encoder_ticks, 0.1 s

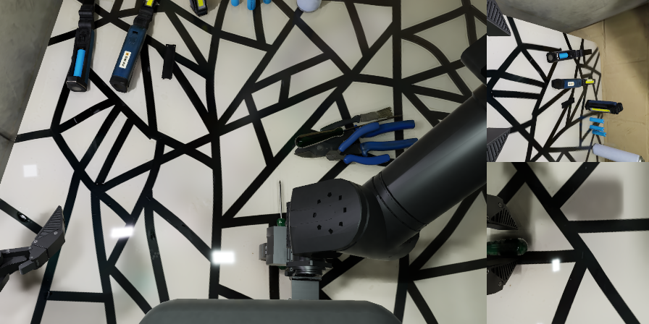R joints -104 -21 142 -140 3 28 46, 183 -66 22, -3 0 -100, 4 100 -1, 39. L joints 62 9 49 -155 30 36 -31, 270 338 171, 80 -22 -56, -27 -96 -1, 108. Camera 145 2 846, 25 1 -97, 0 -100 -1
869,1814,3664,459,2086,2369,2567,39,2749,2150,2603,282,2386,2461,1690,108

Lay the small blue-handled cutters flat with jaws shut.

820,1787,3635,418,2061,2358,2592,40,2749,2150,2603,282,2386,2461,1690,108
